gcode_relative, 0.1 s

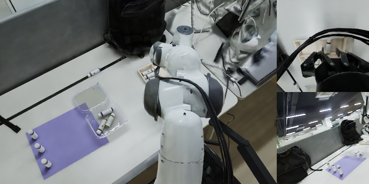R 506 -479 59, -1 1 -100, -98 19 1, 48. Camera 37 102 1117, 41 -30 -86, -59 -81 0

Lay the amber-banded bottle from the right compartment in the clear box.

G91 G1 X-0.1 Y1.4 Z-6.3
